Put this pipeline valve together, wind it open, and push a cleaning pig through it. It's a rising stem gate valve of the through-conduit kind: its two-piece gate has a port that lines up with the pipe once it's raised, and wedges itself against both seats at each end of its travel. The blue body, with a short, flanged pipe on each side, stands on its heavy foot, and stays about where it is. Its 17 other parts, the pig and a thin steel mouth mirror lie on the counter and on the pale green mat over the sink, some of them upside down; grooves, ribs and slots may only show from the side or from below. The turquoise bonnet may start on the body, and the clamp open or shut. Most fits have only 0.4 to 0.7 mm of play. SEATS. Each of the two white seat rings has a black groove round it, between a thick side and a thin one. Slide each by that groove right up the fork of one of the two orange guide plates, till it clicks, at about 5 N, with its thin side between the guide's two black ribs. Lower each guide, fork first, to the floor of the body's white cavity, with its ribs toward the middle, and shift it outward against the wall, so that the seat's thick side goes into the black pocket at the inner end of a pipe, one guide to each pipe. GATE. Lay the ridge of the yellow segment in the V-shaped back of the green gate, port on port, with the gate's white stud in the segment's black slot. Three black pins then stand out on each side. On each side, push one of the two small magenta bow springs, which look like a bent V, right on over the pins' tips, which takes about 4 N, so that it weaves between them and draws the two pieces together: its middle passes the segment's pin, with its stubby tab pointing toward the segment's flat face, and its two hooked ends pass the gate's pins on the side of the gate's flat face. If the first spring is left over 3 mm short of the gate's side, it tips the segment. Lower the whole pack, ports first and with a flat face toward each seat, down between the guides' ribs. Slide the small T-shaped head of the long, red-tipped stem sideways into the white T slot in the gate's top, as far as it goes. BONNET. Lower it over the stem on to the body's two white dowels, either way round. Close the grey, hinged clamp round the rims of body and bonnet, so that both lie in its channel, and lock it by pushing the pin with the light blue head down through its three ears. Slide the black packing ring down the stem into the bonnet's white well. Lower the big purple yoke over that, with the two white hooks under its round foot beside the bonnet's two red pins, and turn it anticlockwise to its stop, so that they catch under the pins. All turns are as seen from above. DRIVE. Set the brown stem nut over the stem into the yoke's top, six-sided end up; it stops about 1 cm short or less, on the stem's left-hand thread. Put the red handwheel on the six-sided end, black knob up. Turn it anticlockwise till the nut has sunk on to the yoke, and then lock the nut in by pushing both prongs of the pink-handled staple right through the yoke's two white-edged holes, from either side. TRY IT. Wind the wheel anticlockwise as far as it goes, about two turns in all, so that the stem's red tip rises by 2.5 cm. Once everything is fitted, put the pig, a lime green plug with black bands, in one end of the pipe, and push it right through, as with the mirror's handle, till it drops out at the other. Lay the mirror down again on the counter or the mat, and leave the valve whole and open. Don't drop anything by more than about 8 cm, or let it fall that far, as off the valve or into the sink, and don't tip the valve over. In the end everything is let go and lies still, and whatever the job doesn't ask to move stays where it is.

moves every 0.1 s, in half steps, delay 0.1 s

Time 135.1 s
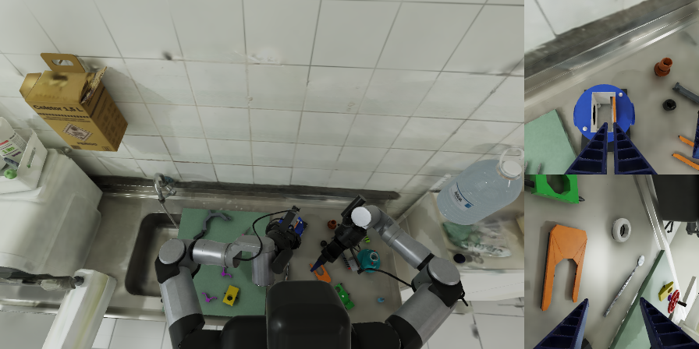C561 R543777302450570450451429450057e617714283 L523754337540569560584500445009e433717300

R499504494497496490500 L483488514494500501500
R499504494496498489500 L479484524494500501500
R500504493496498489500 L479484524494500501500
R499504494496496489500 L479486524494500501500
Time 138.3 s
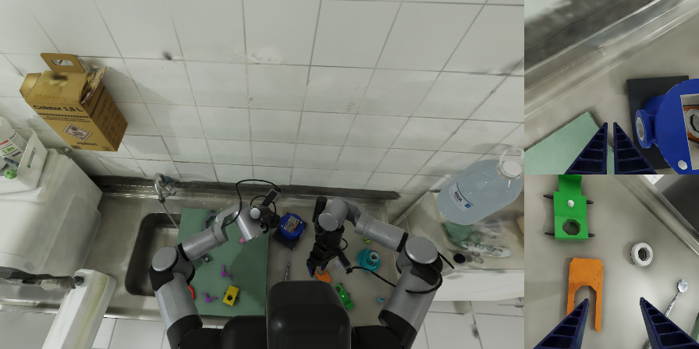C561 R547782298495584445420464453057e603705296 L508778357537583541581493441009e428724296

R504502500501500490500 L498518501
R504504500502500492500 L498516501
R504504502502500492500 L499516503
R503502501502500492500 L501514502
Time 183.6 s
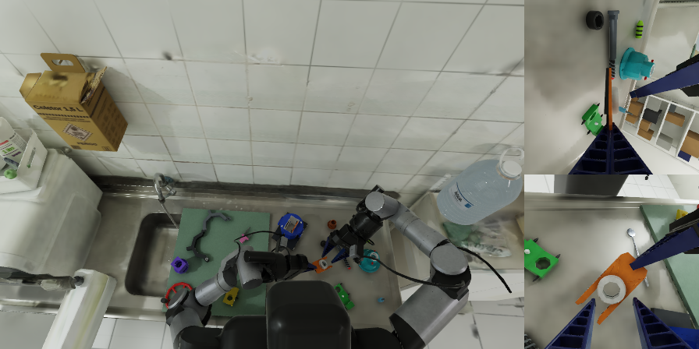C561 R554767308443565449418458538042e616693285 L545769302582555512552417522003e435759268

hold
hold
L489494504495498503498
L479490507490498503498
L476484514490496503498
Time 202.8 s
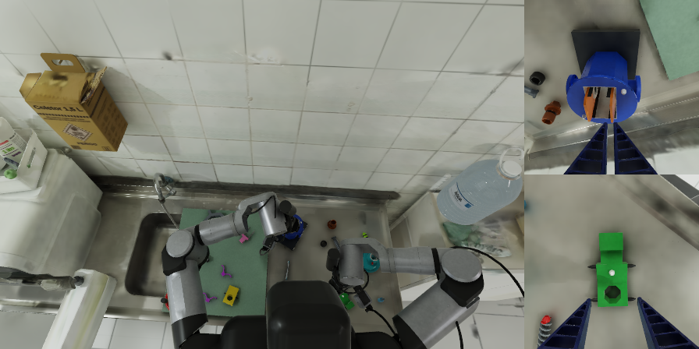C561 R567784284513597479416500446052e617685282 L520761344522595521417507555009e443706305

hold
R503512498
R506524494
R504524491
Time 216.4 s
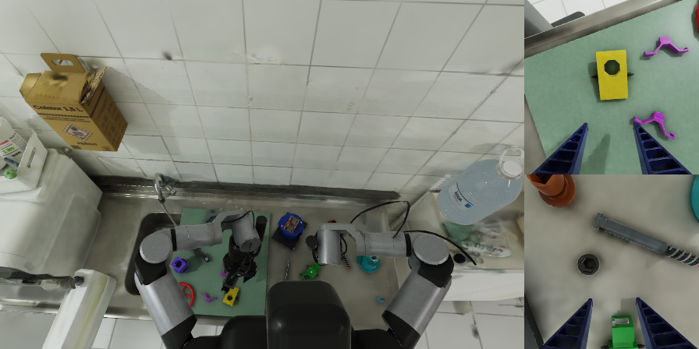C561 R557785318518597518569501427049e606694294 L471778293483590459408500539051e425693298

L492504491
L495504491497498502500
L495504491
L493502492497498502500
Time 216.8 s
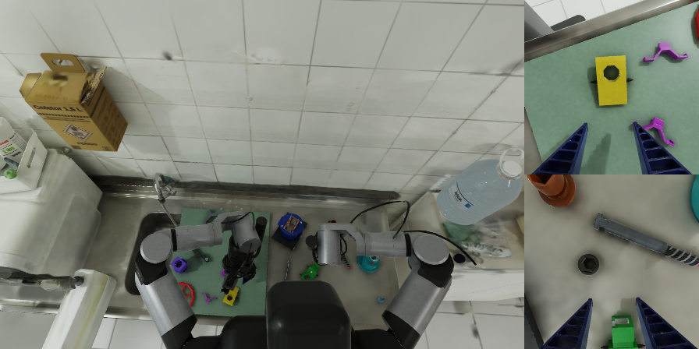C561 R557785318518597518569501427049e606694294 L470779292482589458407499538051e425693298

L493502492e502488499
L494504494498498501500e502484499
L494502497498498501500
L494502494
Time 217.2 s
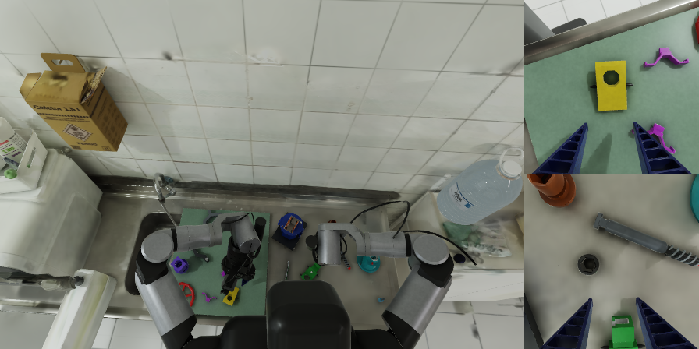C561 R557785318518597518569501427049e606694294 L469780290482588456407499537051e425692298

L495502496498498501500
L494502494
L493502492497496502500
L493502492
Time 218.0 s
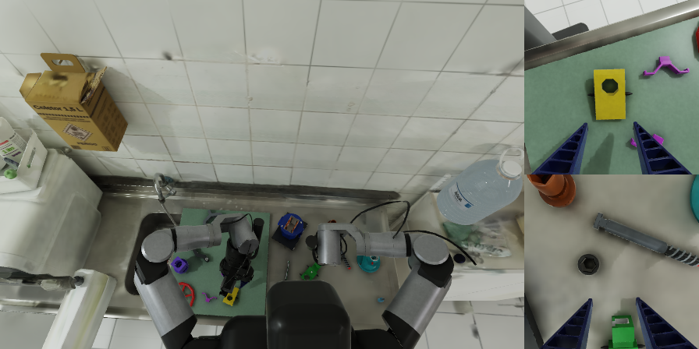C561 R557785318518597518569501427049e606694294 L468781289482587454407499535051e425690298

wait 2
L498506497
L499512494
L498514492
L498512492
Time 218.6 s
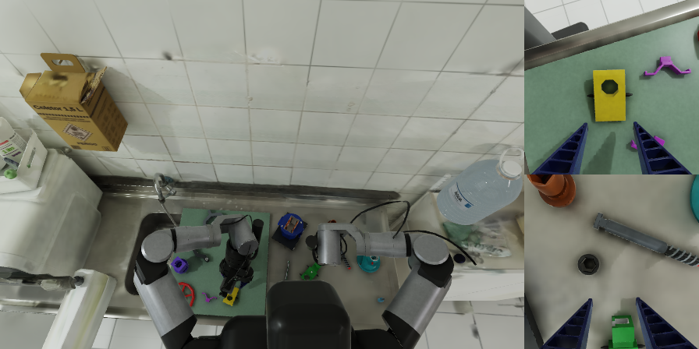C561 R557785318518597518569501427049e606694294 L468782288482587454406499535051e425691298

L498512492
L498512492
L498510492
L497508495e505496501
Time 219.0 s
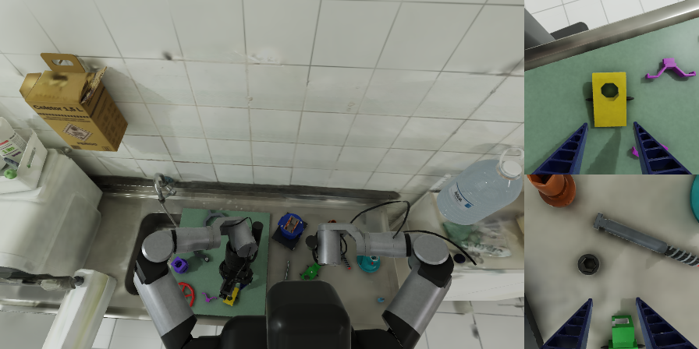C561 R557785318518597518569501427049e606694294 L467784287482587454406499535051e424691298

L497508495e505494501
L498506497
L500508496
L500508496
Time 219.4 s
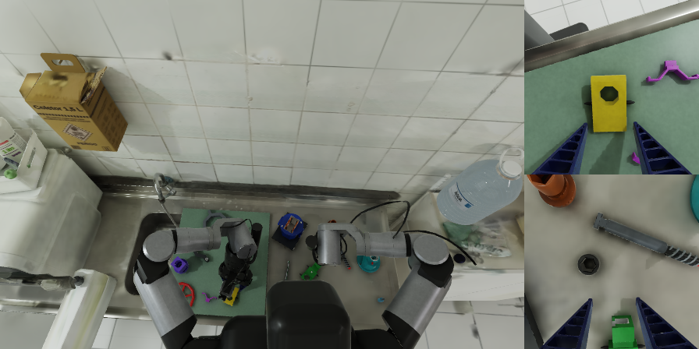C561 R557785318518597518569501427049e606694294 L467785286482587454406499535051e425691298

L499508494
L500506496
L500506496
L499508494
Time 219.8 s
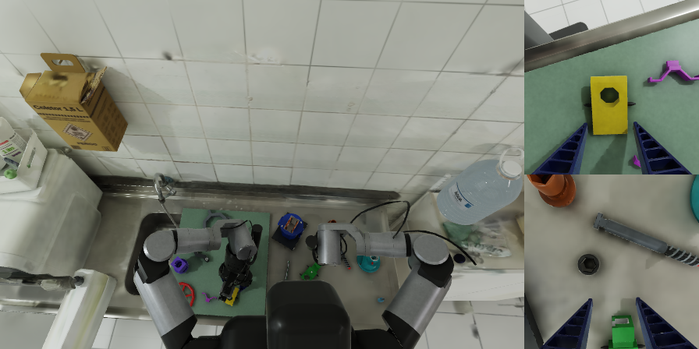C561 R557785318518597518569501427049e606694294 L467786286482587454406499535051e425692298

L499508494
L497508495
L498508497
L500504496
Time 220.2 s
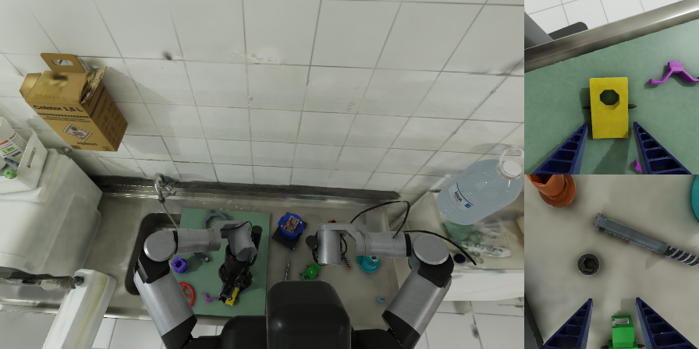C561 R557785318518597518569501427049e606694294 L466788285482587454406499535051e425692298

hold
L501502497498500501460
L500502500498498501460
L500502500500498500462
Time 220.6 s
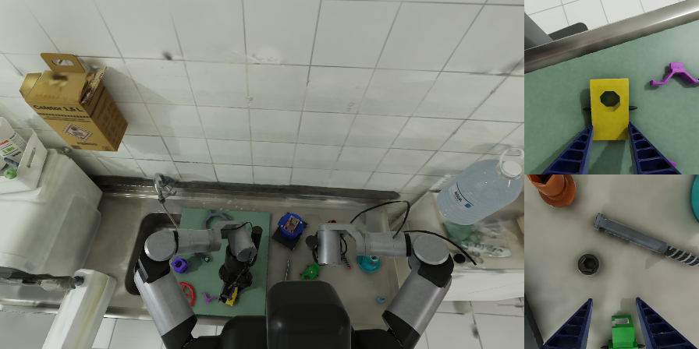C561 R557785318518597518569501427049e606694294 L467788285482586453406499535038e425692298

L499502498500500500463
L499500498500500500463
hold
hold
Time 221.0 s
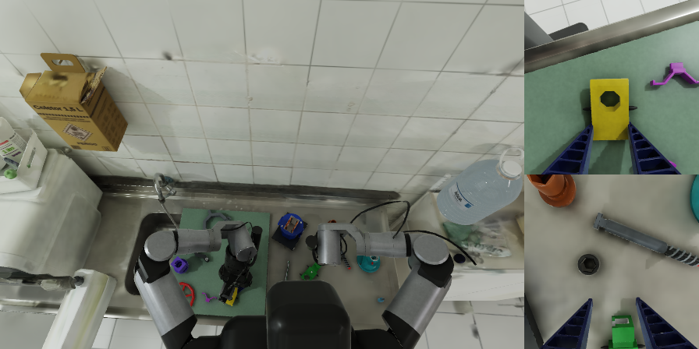C561 R557785318518597518569501427049e606694294 L467788285482587453406499535038e425692298

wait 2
R512500500 L498494501
R523500500499500503500 L499488503
R531500501 L502482503
R527500498499502503500 L505482504
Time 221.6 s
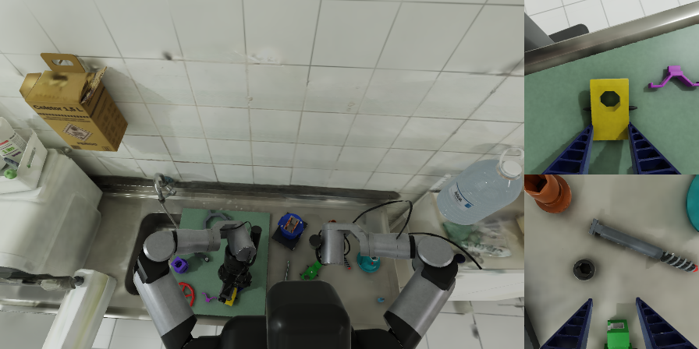C561 R561785318517597518569501428049e609693291 L466786284482586453406499534038e424692298

R527500498 L504482502502504499490
R528500500 L502480503
R530500499 L505478504502506499490
R530500499 L505480504502506499490
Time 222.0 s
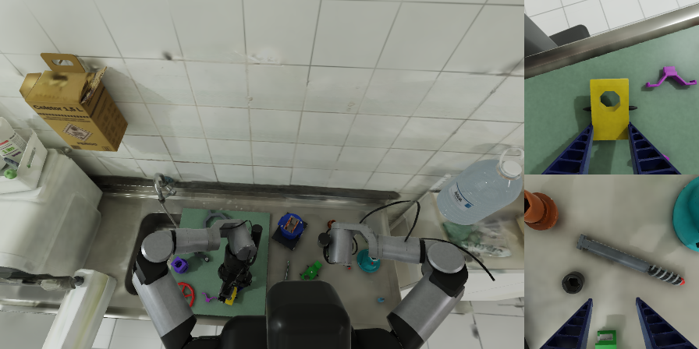C561 R566785319517597518569502428049e614692287 L467783285481587454407499536038e425690298

R527502498 L504482502500506500490
R527502498 L510484506500514500490
R530502499501500497500 L518484511500522500490
R532500500 L522484510502526499490
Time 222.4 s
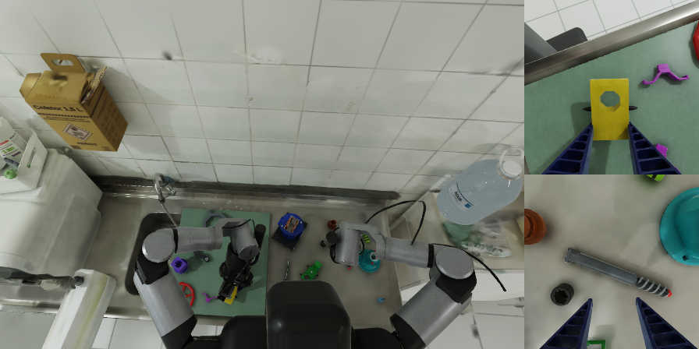C561 R572785319517597518569501427049e617691284 L468780285476586455411499545038e427688299

R520500498 L514490508503516501490
R508500498 L516494507503516501490
L521496509500522500490
L526496508500524500490
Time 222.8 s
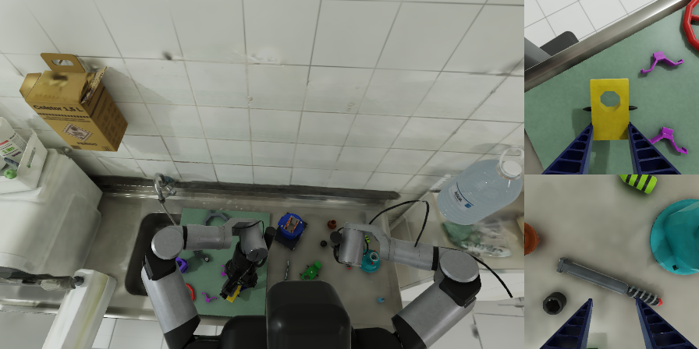C561 R574784318518597518569501428049e618691282 L471779286470586459418499557038e433688301

L518496508502516499490
L516498507502514499490
L516500507500514500490
L519502505500514500490
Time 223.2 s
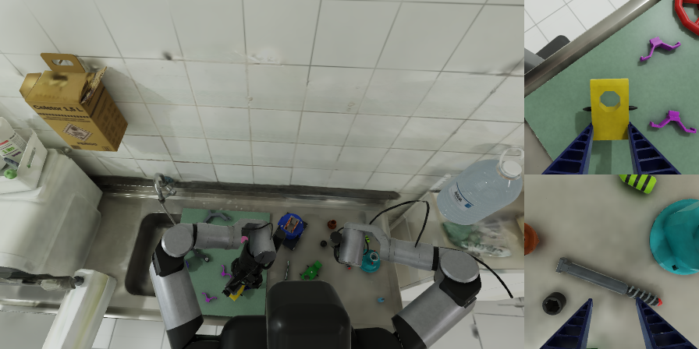C561 R574785318518597518569501427049e618691282 L474779287466586463425499566038e439689303

L517502506500514500490
L515500505500512500490
L512500505502510499490
L509500504502508499490
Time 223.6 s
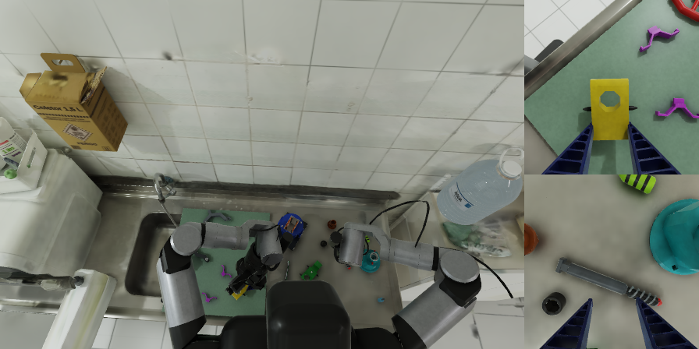C561 R574785318518597518569501427049e618691282 L477780288463586465430499571038e443690304

L510500501500508500490
L510502501500508500490
L509502504502508499490
L509502504502506499490
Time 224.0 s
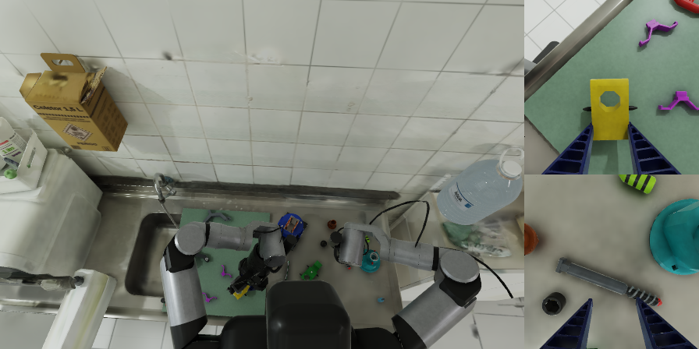C561 R574785318518597518569501427049e618691282 L478781288461586467434499575038e445690304

L508502502500506500490
L508502502500508500490
L508502502500508500490
L508502502500506500490
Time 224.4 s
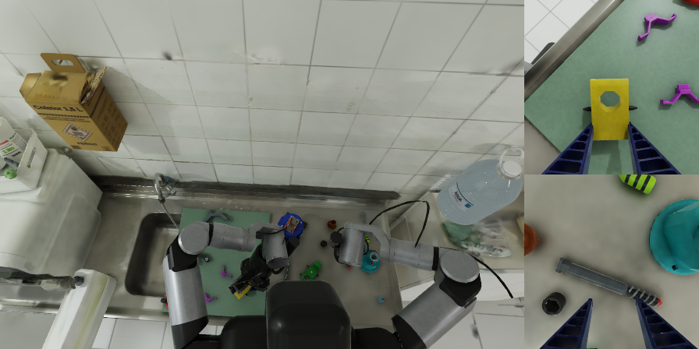C561 R574785318518597518569501427049e618691282 L480782288460586469437499578038e447691305

L506502503502506499490
L506502503502506499490
L507502500500508500490
L508504502500508500490
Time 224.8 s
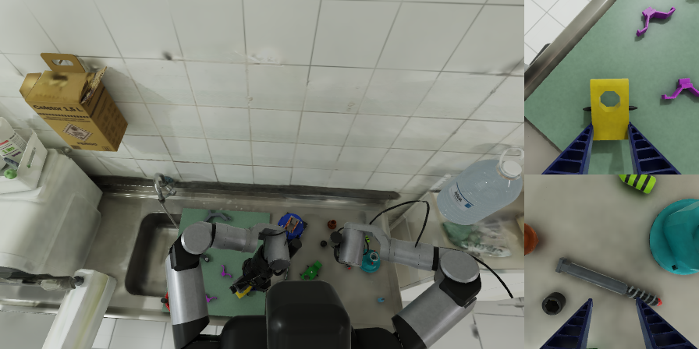C561 R574785318518597518569501427049e618691282 L481783288459586470440499580038e449692305

L508502502
L504500502
hold
hold
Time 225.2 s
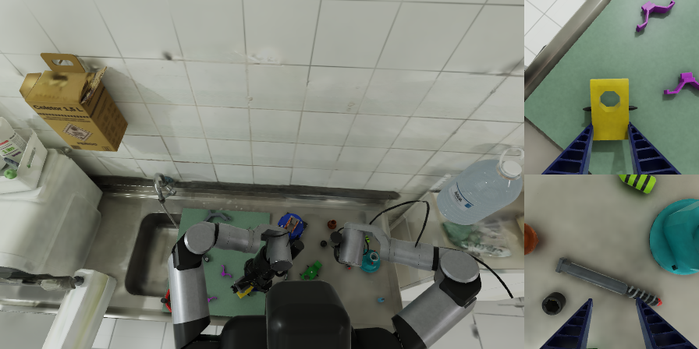C561 R574785318518597518569501427049e618691282 L481783288459586471442499581038e450692305

hold
L501502502
L500506500
L502508499
L501510497
L502508499
L501508497
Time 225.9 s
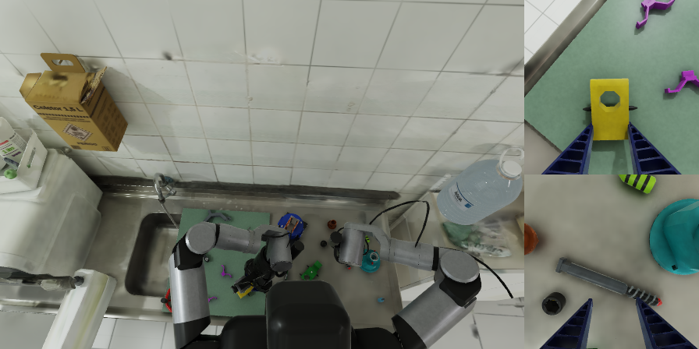C561 R574785318518597518569501427049e618691282 L481785288458586472442499581038e451693305

L502506499
L501506497
L502508499
L500508500
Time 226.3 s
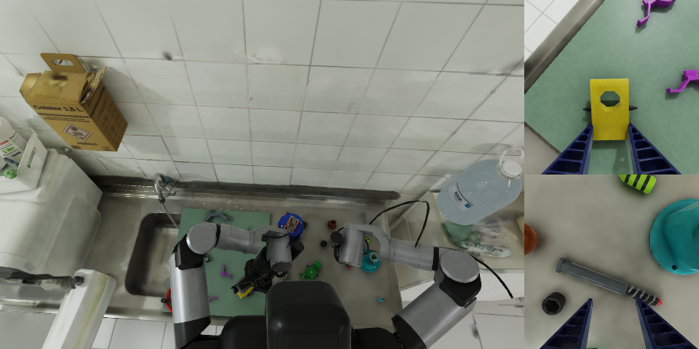C561 R574785318518597518569501427049e618691282 L482786288459586472442499581038e451694305

L500508500
L502506499
L502506499
L502506499
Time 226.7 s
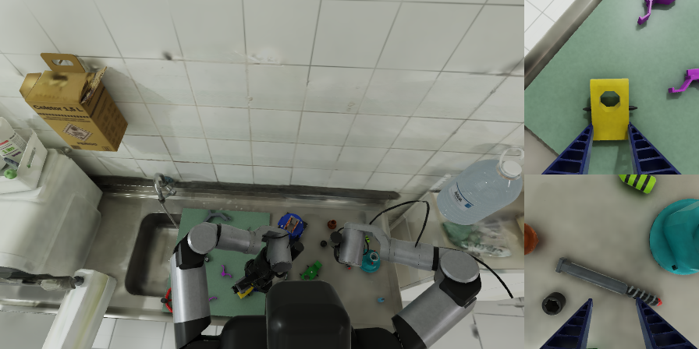C561 R574785318518597518569501427049e618691282 L482787289459586472442499581038e451694306

L501508497
L501504497
hold
hold
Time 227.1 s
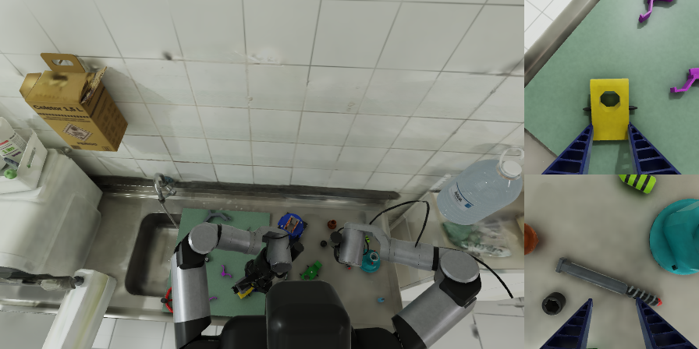C561 R574785318518597518569501427049e618691282 L482788288459586472442499581038e451695306

hold
L500500500500502500514
L500500500500502500512
L500500500500500500510
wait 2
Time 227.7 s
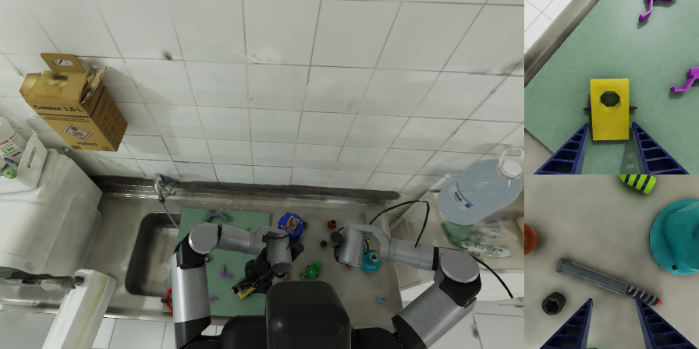C561 R574785318518597518569501427049e618691282 L482788288458586472442499582048e452695306

hold
L506490503
L511482507
L516476512
L513474511
L515474510
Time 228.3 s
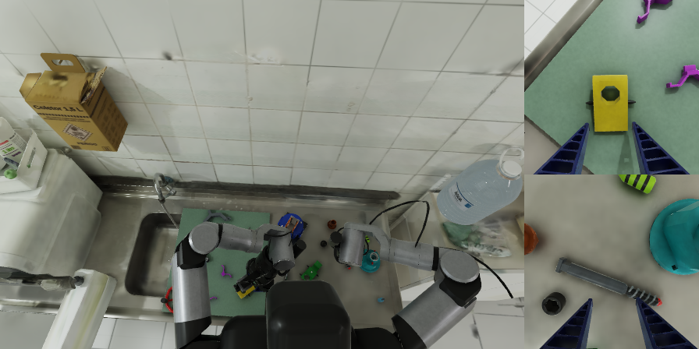C561 R574785318518597518569501427049e618691282 L484784290458586471442499581048e453693305

L511484507
R487500498 L501488513502502496500
R476498495498502504500 L493488520504502495500
R469496495496500505500 L492486526504500495500
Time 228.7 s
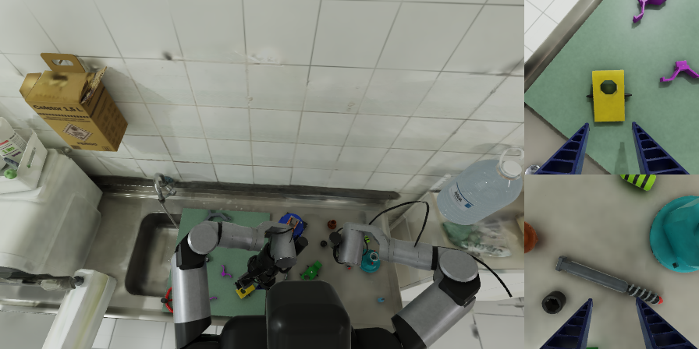C561 R572785317517597517568501427049e617691283 L484781292459587473443499582048e452691305

R471494498499502505500 L492486523503500494500
R470494496 L493486525505498493500
R469494495498500504500 L493486525505500493500
R469492495496500505500 L490490522503500494500
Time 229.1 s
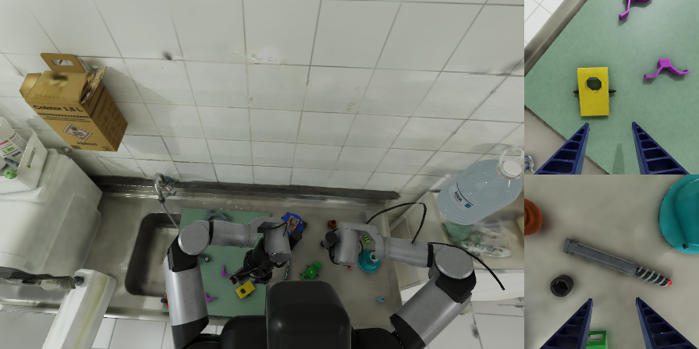C561 R566784316514598514568501426049e615691285 L482778297463590475442499582048e447689304

R473492497 L487494521504500495500
R472494495498502504500 L487496521504500495500
R471494494 L486498520503500494500
R470492496499500505500 L484498521503498494500
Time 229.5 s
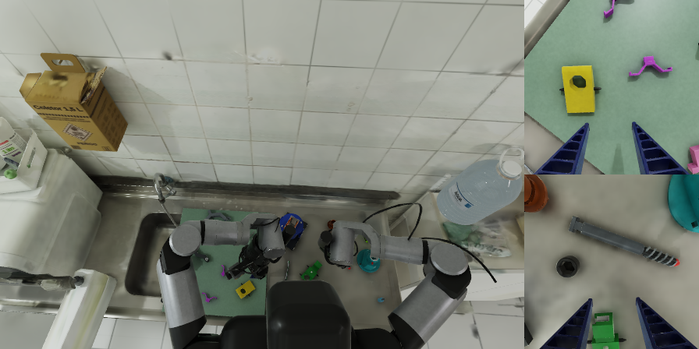C561 R561783314512599512567501425049e613692288 L479777301467592477443499582048e442687303

R469492495 L484498521503498494500
R471494494498502504500 L484498521503500494500
R476496495 L488498516
R477494497499500503500e492512509 L487500514502500496500
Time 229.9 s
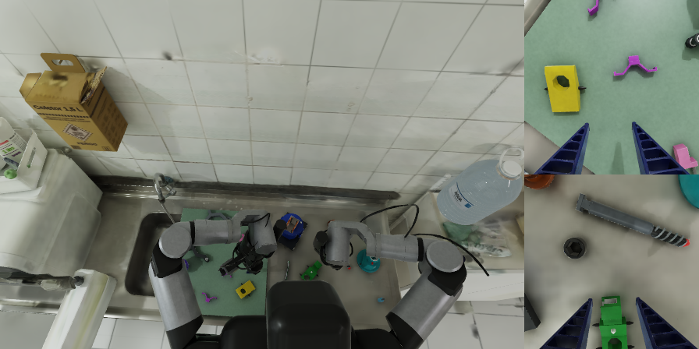C561 R555782312509599510566501425049e611693290 L476777305470593479442500582048e436686302

R472492495498500504500e492512509 L483502519504498495500
R470494492 L480504518504498495500
R472494495498502504500 L480504518501500495500
R471494494 L480504518501500495500
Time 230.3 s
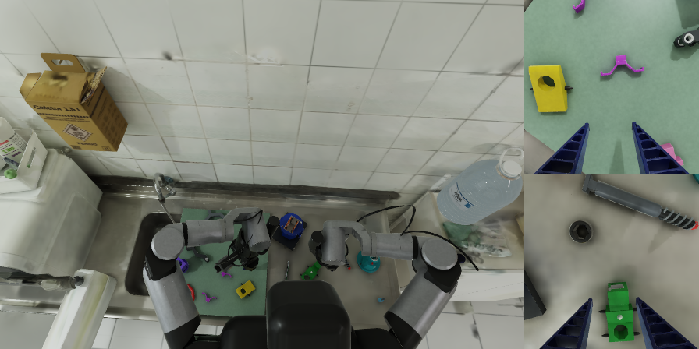C561 R550781311507599508566501425049e608694292 L473777309473595481443500582048e432686300

R470494496498502504500 L480504521
R471492494 L480504518502498496500
R477494497499500503500 L484502516
R476494495500500504500 L483504514502500496500
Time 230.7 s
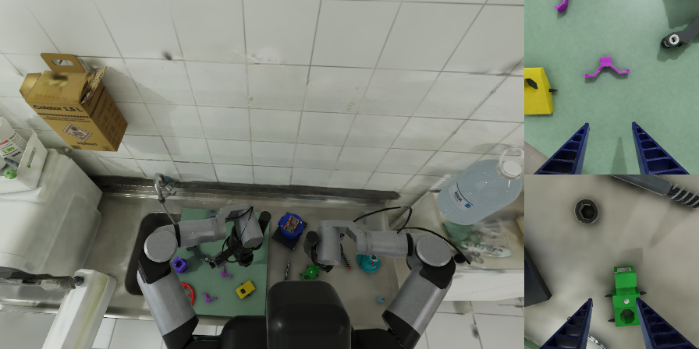C561 R545780309505600506565501424049e605695294 L469778312476595483442500581048e428686298

R474494494498500504500 L482504517504500495500
R468494493498500504500 L478506517504498495500
R470494496 L479506516502500496500
R471492494498500504500 L479506516502500496500
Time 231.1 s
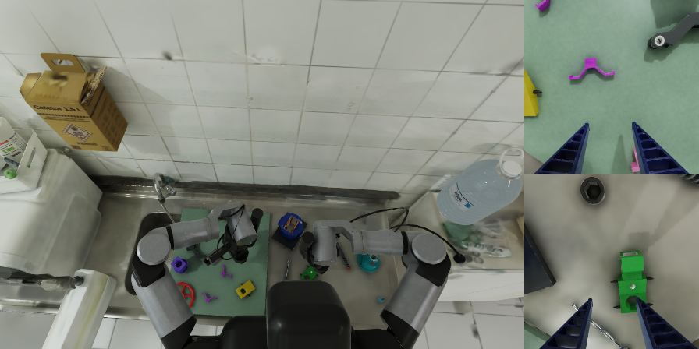C561 R539779308503600505564502424049e603695296 L466778316479597485442500582048e424686296

R471492494 L480506518503498494500
R470494496499502503500 L479506519501498495500
R476494495499502503500e488514507 L482504517502498496500
R476494495498500504500e490514506 L484504516
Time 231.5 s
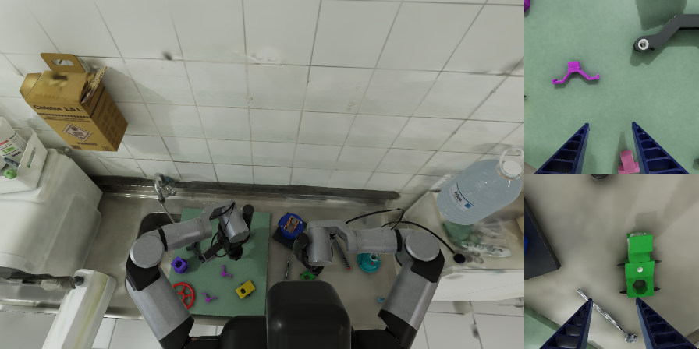C561 R534778306501600503564502423049e599696298 L462779319483598487442501581048e420687294

R472496495 L481504515502500496500
R471496494498502504500 L480504518504498495500
R471494494 L480504518504498495500
R469494495498502504500 L480506518503500494500
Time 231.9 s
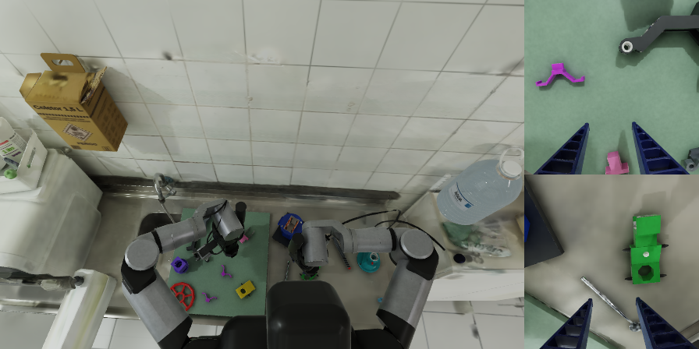C561 R528778304498600501563502422049e596698300 L459780323485598489442500582048e417687293

R469494495 L480506518503498494500
R471494494499500505500 L481504520504498495500
R475494493 L485502518
R476496495499502503500 L487502514502498496500e486512492
